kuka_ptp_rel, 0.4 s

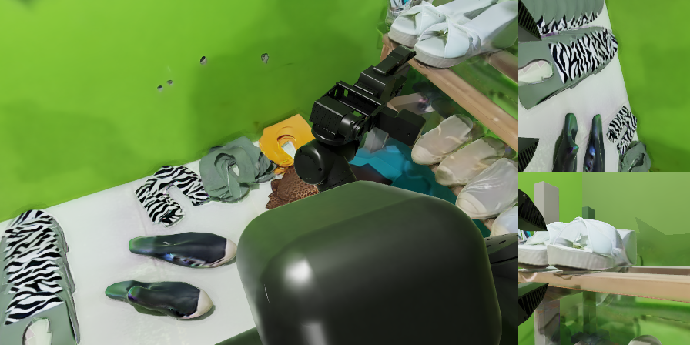R joints -29 -4 10 -102 -29 -53 -74, 484 -437 342, 40 -92 0, 0 0 -100, 55. L joints 49 29 84 -148 49 62 -53, 264 428 225, 74 -34 -58, -41 -91 2, 94. Camera -21 105 805, 59 -25 -77, -39 -92 0

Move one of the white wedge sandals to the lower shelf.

R: PTP_REL {A1 -1.10, A2 -1.64, A3 -0.57, A4 1.76, A5 -3.03, A6 -0.60, A7 1.41}
R: GRIP(54.1)
